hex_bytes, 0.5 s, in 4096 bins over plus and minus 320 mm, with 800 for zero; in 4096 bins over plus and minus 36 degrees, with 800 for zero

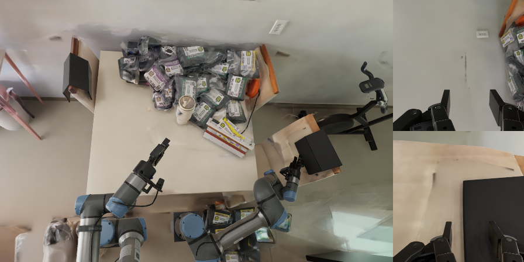R 986 1460 464, 40 7 92, 13 -99 2, 44. L 38 915 321, 55 0 84, 0 100 0, 48. Camera 1494, 16 91 38, 98 -17 0

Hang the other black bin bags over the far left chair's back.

7EC7FD8197E58017EE80880080080080080080072F
